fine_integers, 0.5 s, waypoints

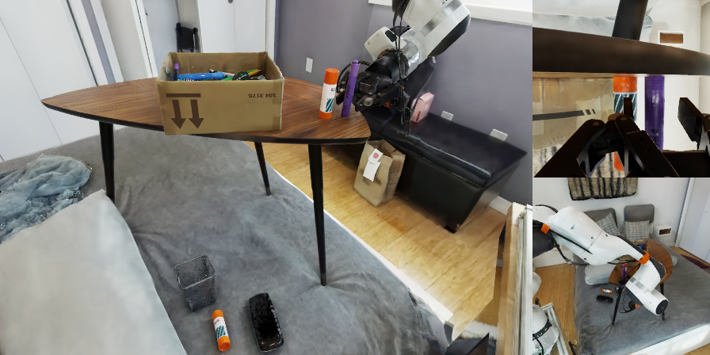R 505 -57 31, 18 94 -30, -98 19 0, 42. Camera 296 548 275, 46 -65 -60, -80 -60 2
50456,-5724,3145,-12702,15307,9256,4194

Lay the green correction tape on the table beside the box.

50427,-9113,11836,-13440,16273,9745,4120
